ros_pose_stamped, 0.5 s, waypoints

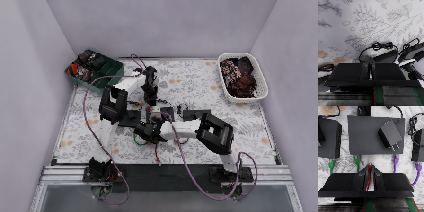R 225 50 19, 69 -1 -72, 6 -100 6, 12. L 381 62 16, -3 -31 -95, -10 -94 32, 0. Camera -188 19 950, 52 2 -85, 0 -100 -2
right_pose: {position: {x: 0.2248, y: 0.0501, z: 0.0188}, orientation: {x: 0.928, y: 0.039, z: 0.370, w: 0.020}}
right_gripper: {position: 0.0117}
left_pose: {position: {x: 0.3810, y: 0.0618, z: 0.0159}, orientation: {x: 0.986, y: -0.052, z: -0.007, w: 0.160}}
left_gripper: {position: 0.0000}

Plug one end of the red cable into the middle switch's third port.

right_pose: {position: {x: 0.2290, y: 0.0648, z: 0.0262}, orientation: {x: 0.925, y: 0.031, z: 0.379, w: -0.012}}
right_gripper: {position: 0.0000}
left_pose: {position: {x: 0.3809, y: 0.0617, z: 0.0159}, orientation: {x: 0.986, y: -0.052, z: -0.007, w: 0.160}}
